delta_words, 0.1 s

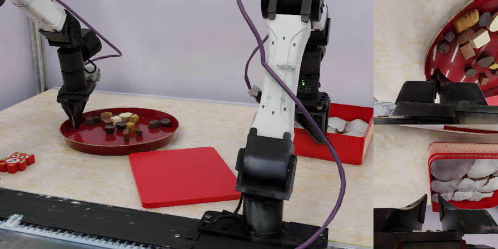R 296 379 1035, 2 100 4, 43 -5 90, 31. L -287 410 1213, 4 96 26, 99 0 -15, 0. Camera 435, 0 32 95, 100 0 0

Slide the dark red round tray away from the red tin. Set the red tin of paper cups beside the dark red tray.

R left 1 down 4 near 1 tipaway 0 close 1 L left 4 down 12 near 8 tipnear 2 tipleft 1
